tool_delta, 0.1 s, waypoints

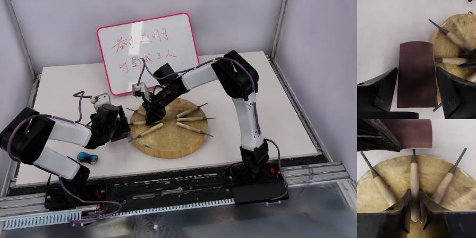R -122 977 1013, -76 65 -11, -13 2 99, 15. L -230 970 973, 2 45 89, 95 -30 12, 66. Camera 1041, 0 69 72, 100 0 0

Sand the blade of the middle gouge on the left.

R473487505504491506485 L549512556493520502480
